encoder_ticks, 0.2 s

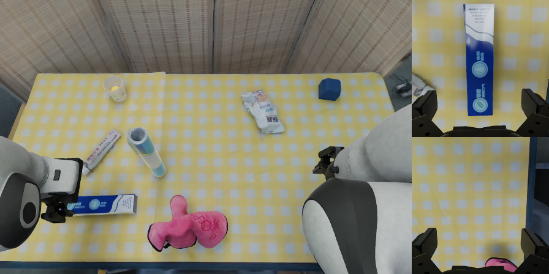R joints 0 -41 0 -153 0 112 46, 330 -253 320, 0 0 -100, -100 1 0, 85. L joints 15 -27 -1 -163 0 136 55, 336 332 197, 0 1 -100, -100 -7 0, 85. Camera 220 -19 854, 40 2 -92, 3 -100 -1
2051,1579,2046,306,2043,3324,2567,85,2216,1740,2034,194,2047,3597,2669,85

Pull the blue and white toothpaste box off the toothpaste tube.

2051,1579,2046,306,2043,3324,2567,85,2216,1735,2036,193,2042,3591,2676,85
